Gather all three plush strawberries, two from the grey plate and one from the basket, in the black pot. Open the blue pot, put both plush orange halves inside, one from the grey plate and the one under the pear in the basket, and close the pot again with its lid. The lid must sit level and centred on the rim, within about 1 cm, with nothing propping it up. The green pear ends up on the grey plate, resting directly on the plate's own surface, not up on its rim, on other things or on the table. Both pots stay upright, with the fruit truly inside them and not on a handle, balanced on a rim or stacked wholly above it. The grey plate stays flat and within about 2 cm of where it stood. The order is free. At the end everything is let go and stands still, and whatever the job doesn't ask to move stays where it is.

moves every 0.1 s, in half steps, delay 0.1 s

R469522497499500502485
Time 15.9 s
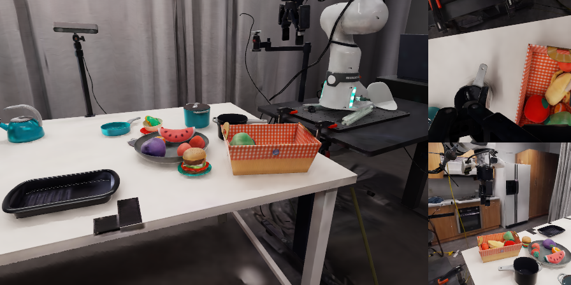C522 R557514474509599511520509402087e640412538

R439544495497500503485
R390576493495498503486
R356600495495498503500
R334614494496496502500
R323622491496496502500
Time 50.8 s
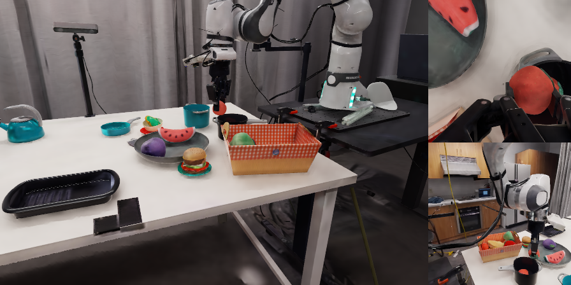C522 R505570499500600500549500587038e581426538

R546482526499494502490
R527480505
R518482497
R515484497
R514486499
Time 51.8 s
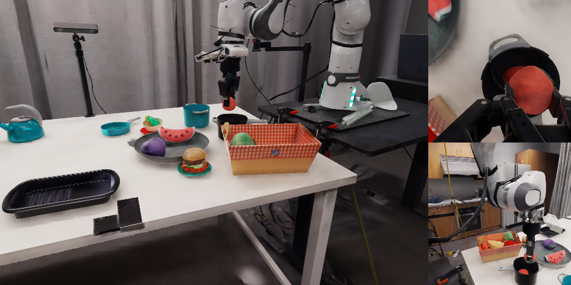C522 R513567505500600500547500589038e588421538

R500502497
R497502497
R497502497
R497502497
R497502497
R497502497
R497502497
R497502497
R498502499
R498502499
R498502499
R498502499
R498502499
R497502497
R498532499
R499560502
R497582503
R497596503
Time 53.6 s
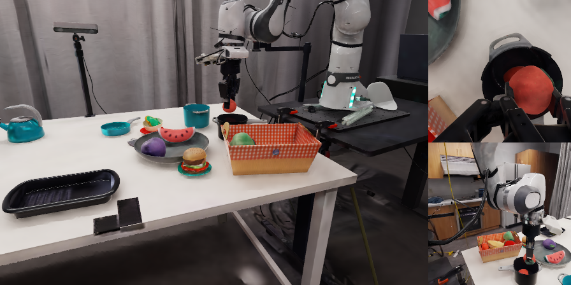C522 R513571505499600499546501589038e586422539

R494590500
R493578499
R490550499
R490528499
R490512502
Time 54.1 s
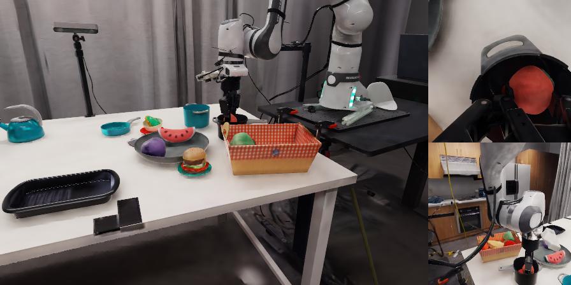C522 R514584505501600497547502588038e576429540

R492504503
R495504503506498502515
R496504505504498501515
R497466503504498501515
R499426504503500500509
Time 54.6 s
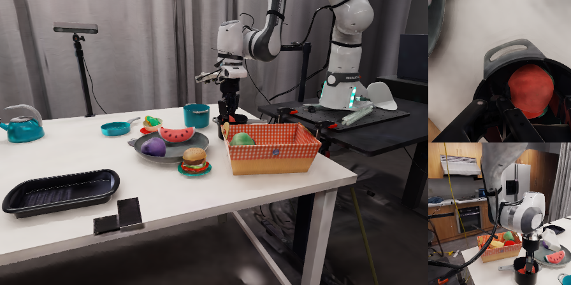C522 R513585505500600498546501589049e576429540

R507372498
R520326496
R538342490504524498515
R557380489505550497515
R577432481505574494513
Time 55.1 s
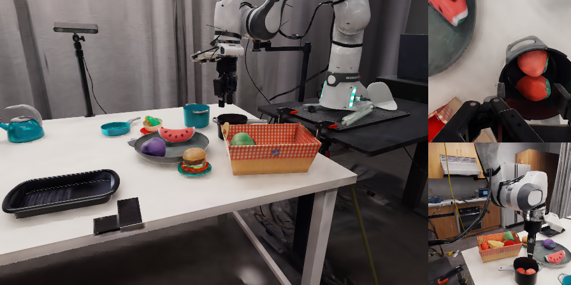C522 R510565499499600497553504585060e587421538

R583466474502588491500
R584486464499594492500
R582494457498598490500
R579496451495598490500
R576494449494600489500
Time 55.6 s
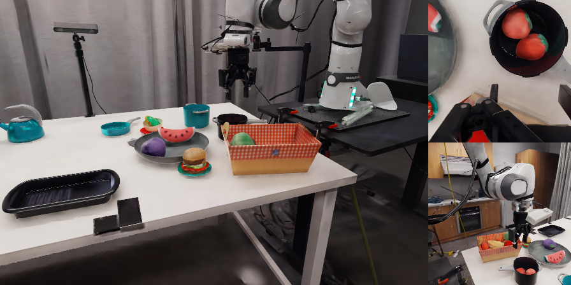C522 R520560491501600496590501544068e598416532

R571494448494598489500
R570494449492598488500
R568494448490598487500
R567496450489598485500
R567496450489598482500
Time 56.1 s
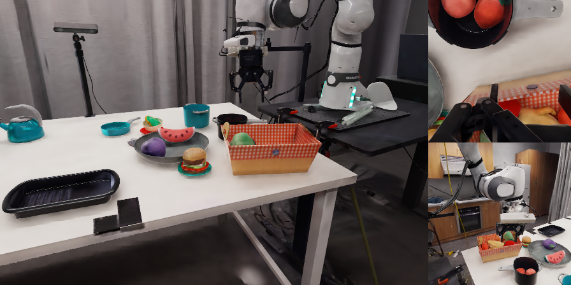C522 R531560479506599487598492484068e601416529

R566496451490596481500
R566496451490594475500
R566496451489594472500
R564496450489592470500
R563496451488592468500
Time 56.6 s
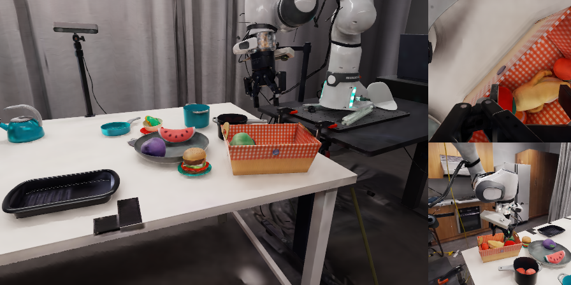C522 R542561467511596474569474432068e603415526

R563496451489588464500
R563498451487586460500
R554498459489572464500
R547498467490558468500
R535498480494536479500
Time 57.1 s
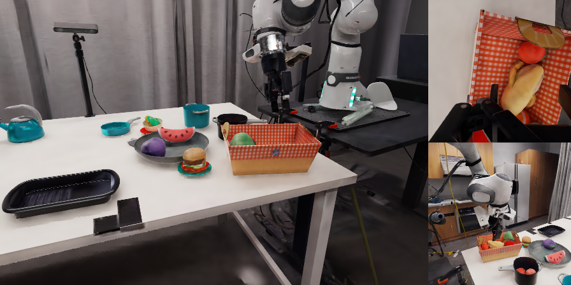C522 R550561457514590460518458411068e604415524

R526498488496520486500
R521498494497510492500
R520498496497506495500
R518498497497504495500
R518498497
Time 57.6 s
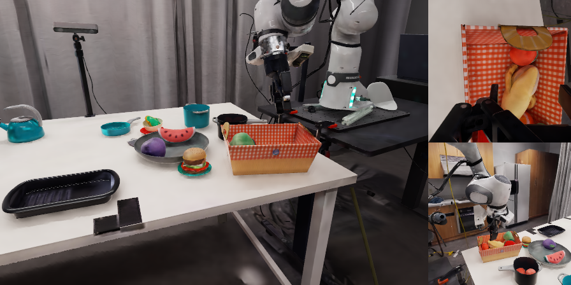C522 R552561455514589457505456411068e604415524

R517498499
R511496502
R506496502
R500494506
R498494506
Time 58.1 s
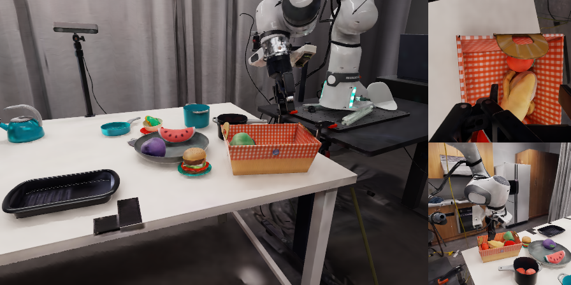C522 R554561454516588455502455411068e605415524

R498494506
R499496504
hold
hold
hold
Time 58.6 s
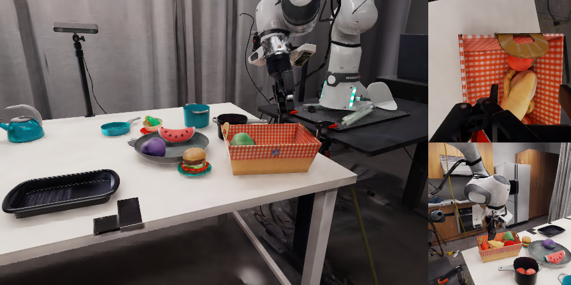C522 R554560455516588455503454411068e605415524

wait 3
R504528483
R509556465
R514592446
R517620431
R517630422
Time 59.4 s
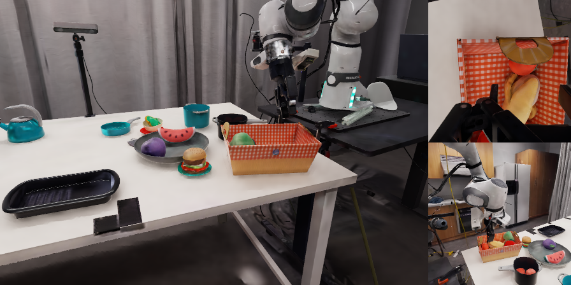C522 R556565453515589456504455411068e600417523

R512632421
R506618431
R500602442
R498588451
R497580455
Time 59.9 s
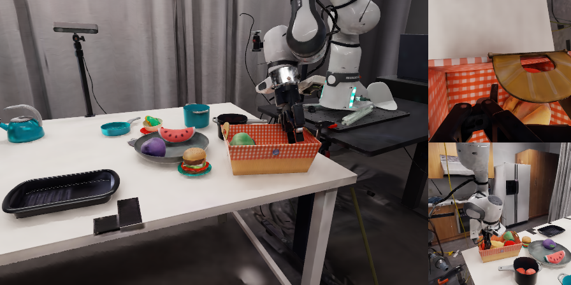C522 R560583443517588456504454411068e576431521

R496562465
R497546473
R496534483
R495524488
R495520490
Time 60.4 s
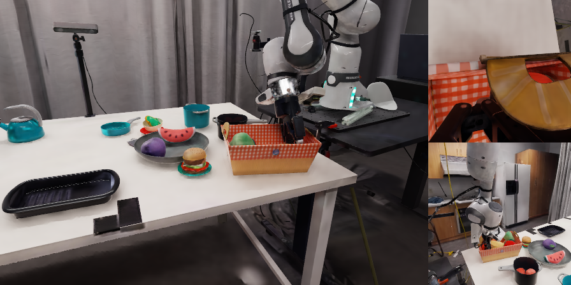C522 R560589439517587454503453412068e567440520

R497520492
R498520493503502503460
R500518494503500503460
R498514499502500501460
R497508500500500500460
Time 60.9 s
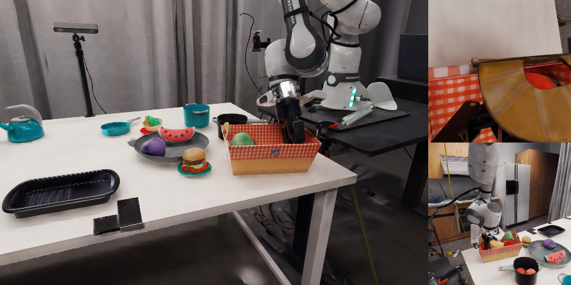C522 R560591438516588455503454411051e566442518

R496502505500500500460
R496500505500500500460
R493476518500500500460
R491450529500500500460
R484408549
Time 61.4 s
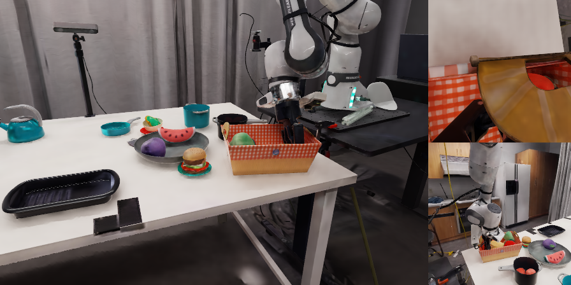C522 R559591438515588455503454411044e567441519

R484368571
R483330593
R485310616
R478330639512488508490
R465358657520478517490
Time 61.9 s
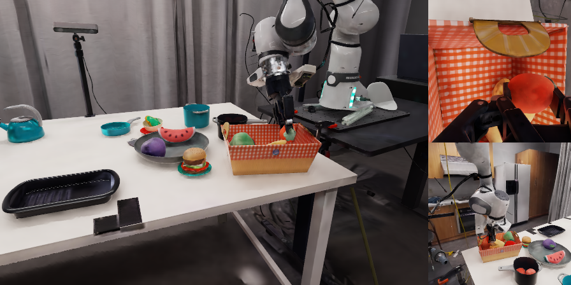C522 R552570444516585450504449414044e585425523

R457412661528456529490
R454460655534440534490
R447506647535424536490
R440534641535416533490
R430546637533412529490
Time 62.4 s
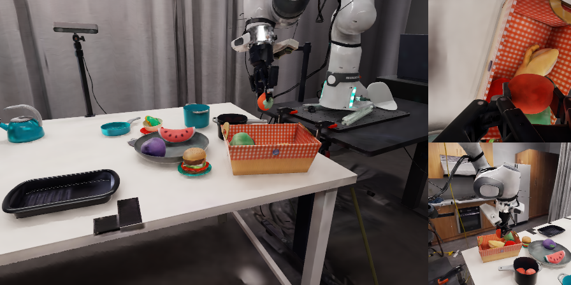C522 R538556467508594467541467415044e607414526

R416552628532412527490
R410552618533410523490
R405554611533410520490
R419548591528422513490
R431540575523434510490
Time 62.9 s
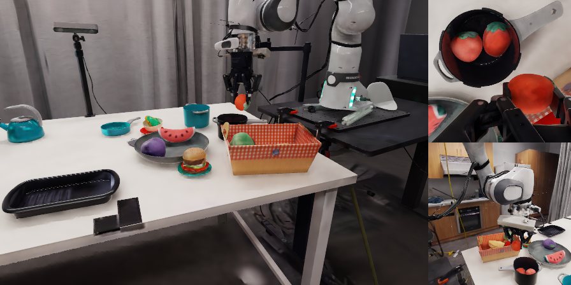C522 R521563491502600491585494447044e596417531

R459528544515458505490
R480516523509476502490
R498508509507486501490
R505504507506492500490
R506502508506494500490
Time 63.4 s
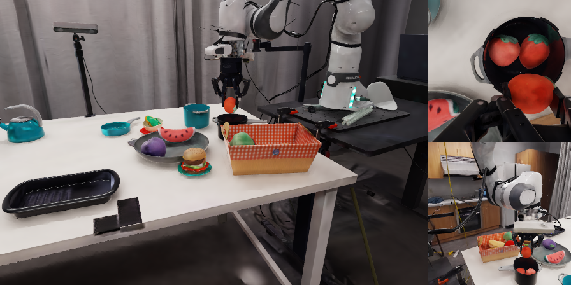C522 R514567497500600497594499466044e589420534

R506504511506496500490
R506504511506496500490
R508504509
R508502507
R507500504
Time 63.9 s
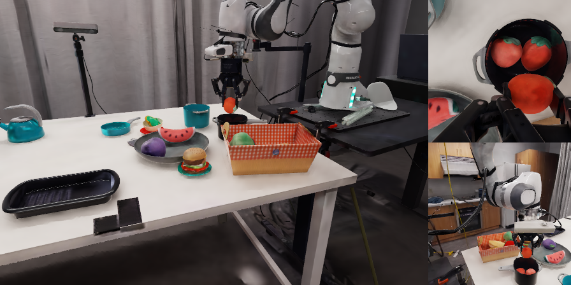C522 R514567498499600499595500470044e589421534

R506500502
R504498501
R504498501
hold
hold
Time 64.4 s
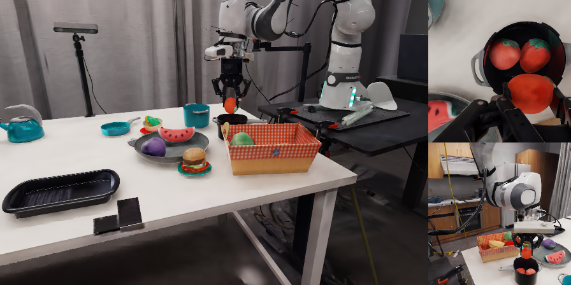C522 R514568498500600500595500469044e588421534

hold
R506522500
R507548501
R506566500
R501580496
R497578492495502503490
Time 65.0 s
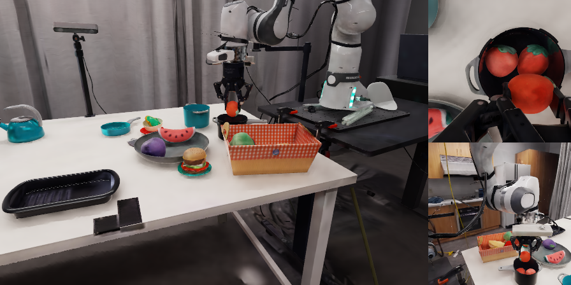C522 R517574500501600502595500469044e585423534

R492572491493502502490
R488550490495502503490
R484530488
R479514490
R478506489
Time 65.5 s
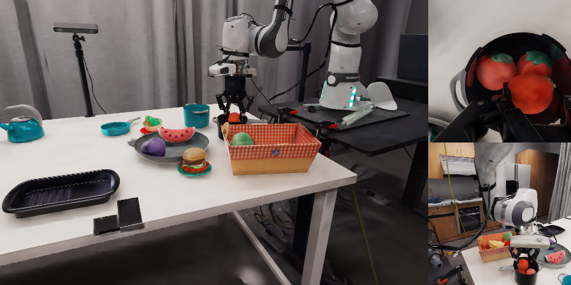C522 R518582500501600502595499468044e579427534

R479506490496500505517
R485508493496500502517
R491474495497500500517
R497436497498500499511
R502382489
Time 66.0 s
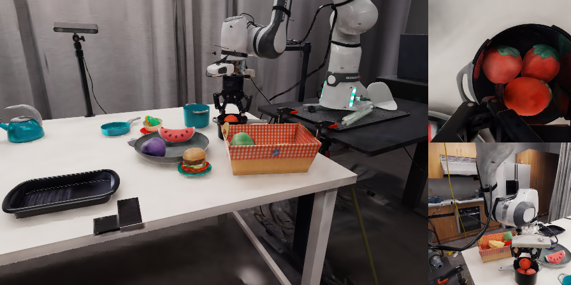C522 R515581498499600500595501468060e579427533

R512338484
R525344440502474507519
R538370401503452515519
R556416364503438521516
R567456349504434520507
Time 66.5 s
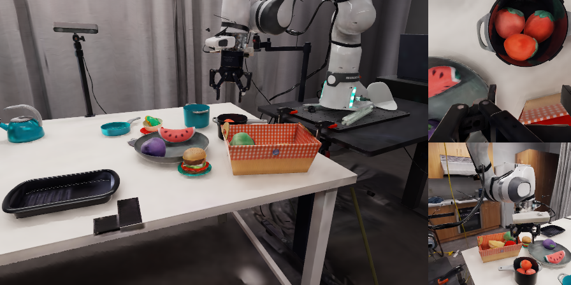C522 R513558482492600497598508483080e593419530

R560478344506432524500
R550486343508432525500
R542488341509434526500
R533490336509438526500
R520492357507448522500
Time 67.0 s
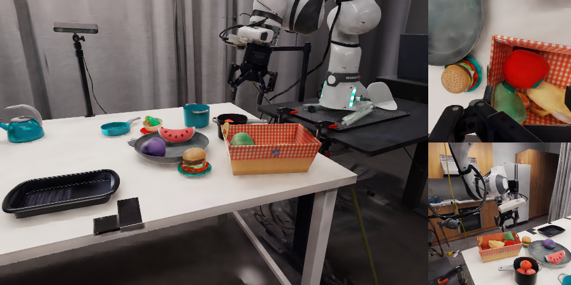C522 R523554453478597496595523524079e596418523

R511496383507458516500
R499500433505476510500
R491502474506488505500
R487502500506496502500
R489500509
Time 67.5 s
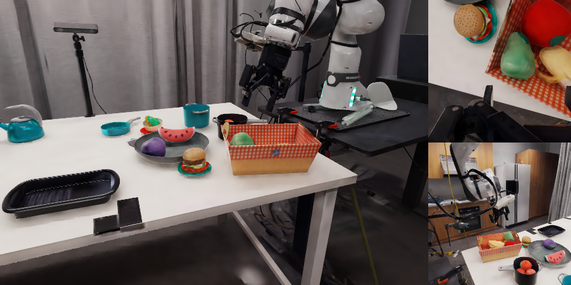C522 R526554434470595491584531544079e593421518

R492498509
R496496507
R498496506
R499496504
R500498503
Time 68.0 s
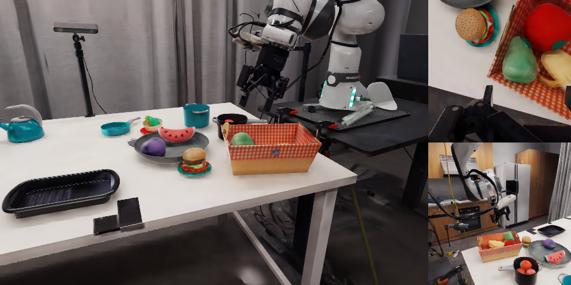C522 R525554435470595493584530544079e592421517

hold
hold
hold
hold
hold
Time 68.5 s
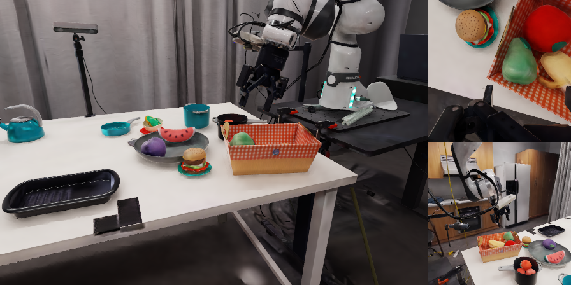C522 R525554435470595493584530545079e592422517

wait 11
R494526500500504500500
R489554498
R478588495
R471616488
R470618480495504496500
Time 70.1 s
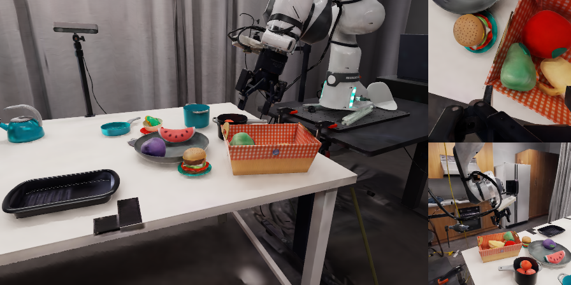C522 R524558437468595496584530545079e589423516

R471608472493504496500
R474592472493502496500
R477578472493502499500
R482556474493500499500
R491540477494500500500
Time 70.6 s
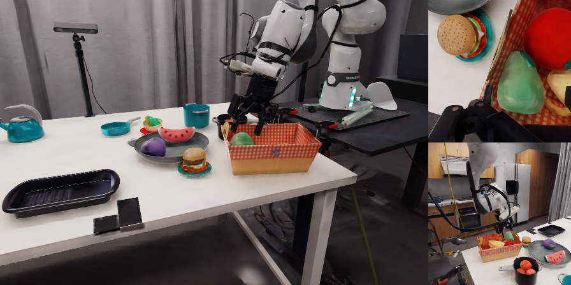C522 R519573437470595496585529544079e579432512

R496528480
R499520483
R499518486
R500520487
R501520490496500499460
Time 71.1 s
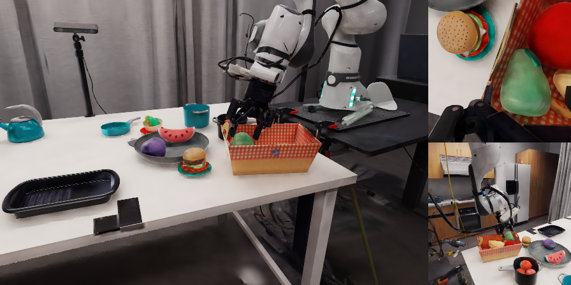C522 R518575435469595495585530544079e577434510

R499516492496500499460
R500510494498500499460
R497502497498500499460
R498498499500500500460
R500496500500500500460
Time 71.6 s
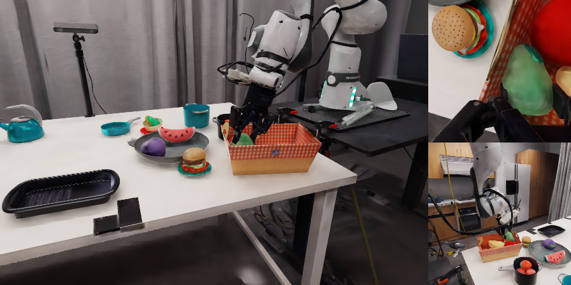C522 R518578434470595494585530543050e576436509

R504470501500500500460
R507444501500500500460
R521398503
R538360508
R553324524
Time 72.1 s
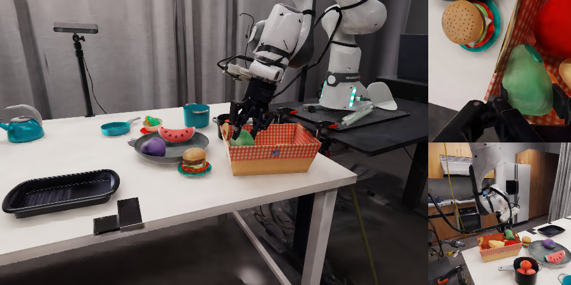C522 R518571431470595491585531542050e579433510

R564306539508500499490
R526324567513496500490
R486350593514494502490
R425416615518492500490
R384470622521490497490
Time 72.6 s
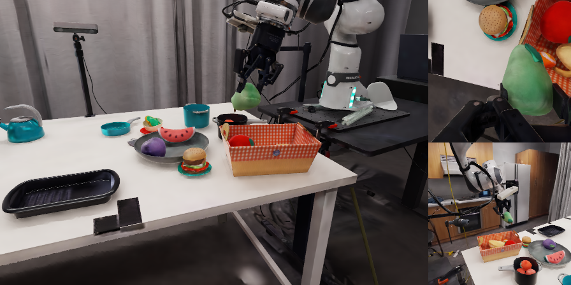C522 R516537434467594491584533543050e594420519

R363522617525490492490
R350550601526490488490
R353582582531488485490
R358608568536488483490
R378638556541488480490
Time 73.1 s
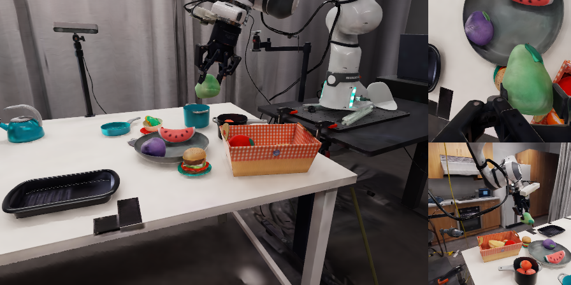C522 R489543455469595506582523552050e585426521

R394660544544490480490
R423648529540490481490
R442630516536492483490
R464580506523494488490
R477536502515496492490
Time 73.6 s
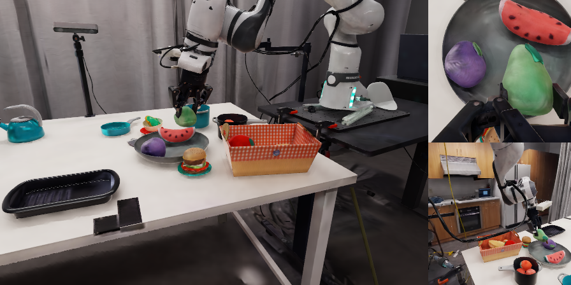C522 R476567462477594524582506557050e566443515

R490506502510496495490
R498492506508498497490
R503490508507498495490
R506494511507498495490
R506498508505498494490
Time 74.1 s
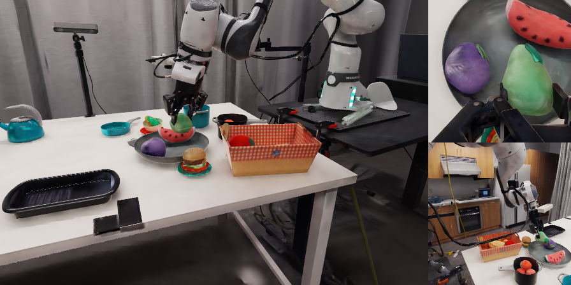C522 R473570461477593527581503558050e563448513

R507500504
R507500501
R505502497
R505502497
R505502497
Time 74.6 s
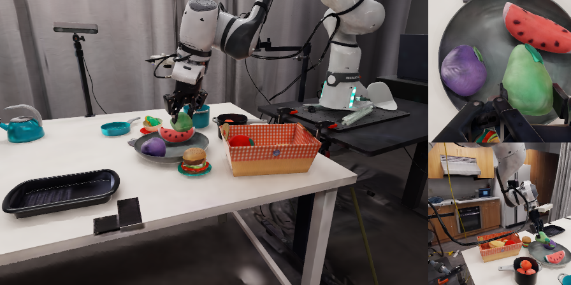C522 R473569463478593530581500559050e563448512

R505502497
R503502497
hold
hold
hold
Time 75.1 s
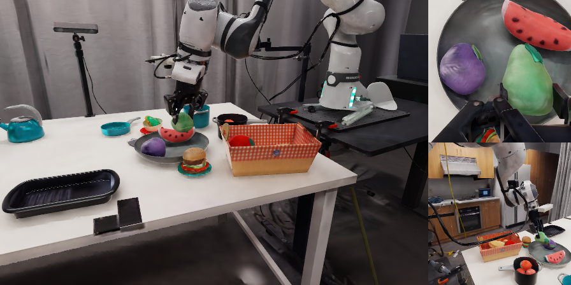C522 R474570462479593529581500559050e563448512

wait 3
R503530500
R504560501
R503584500
R497596497
R487588497499500507490
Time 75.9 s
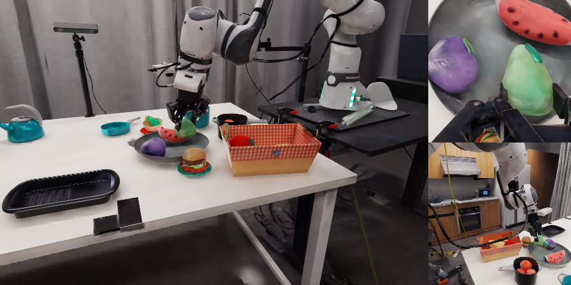C522 R476577462483594529581497559050e561451512

R483576496499500510490
R480548496498498511490
R480524493498498511490
R480506496500498513490
R480498496500500513490
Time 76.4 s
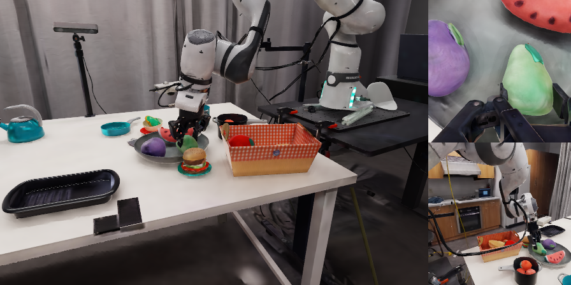C522 R477589462484594529581496559050e558458510

R483498498501500511526
R484500500501498511526
R496466489501498508526
R511432478500500506519
R527378465500500503510
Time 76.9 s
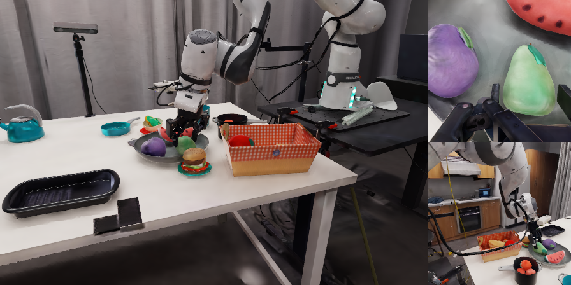C522 R474587460479594528581500559075e560456509

R541334459
R573322458498506499479
R605326461494510498479
R645382469476528503482
R676434480460546510492
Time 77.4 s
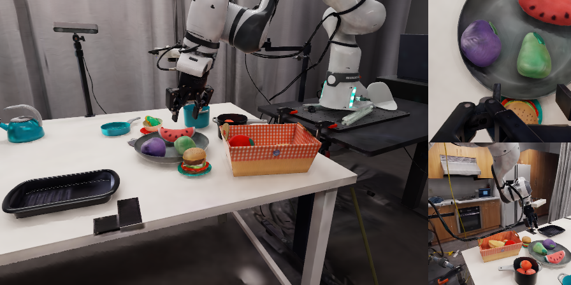C522 R478562448475594524582507557059e567445509

R701482490447558513500
R714508499440564512500
R720514505437568506500
R712510508436568503500
R655498519458548503500
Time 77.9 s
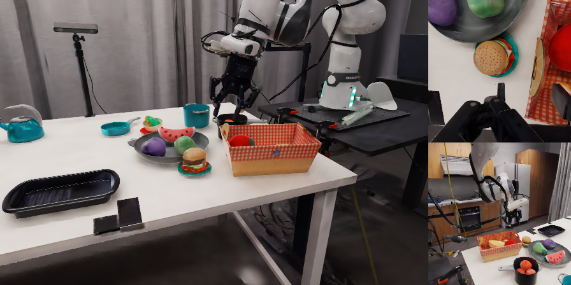C522 R513560436472596495595529513055e583428513

R625492523466540503500
R601488518469534502500
R568488516479524503500
R544488519489514501500
R523486520496508502500
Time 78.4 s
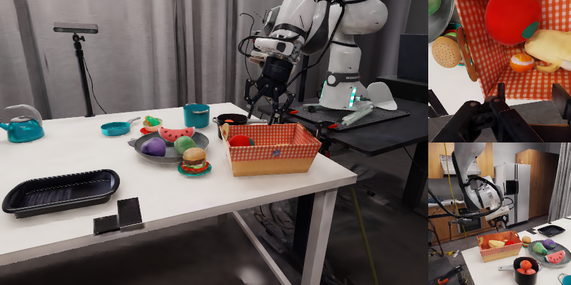C522 R530562436470594483595529490055e591423514

R511484518
R508486518
R508488518
R508488515
R506490511
